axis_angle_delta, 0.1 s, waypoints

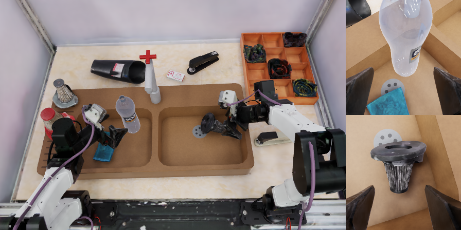R 296 -175 76, 23 75 -62, 96 -26 4, 74. L 279 207 132, 76 -61 -24, -62 -78 0, 86. Camera -167 -31 964, 49 4 -87, 0 -100 -5

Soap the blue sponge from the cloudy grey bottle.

right position: 0.1 0.0 0.0; rotation: -0.68 0.72 0.15 0.5; gripper: 7.5
left position: 1.9 -1.0 0.0; rotation: 0.85 0.51 -0.09 0.4; gripper: 8.6
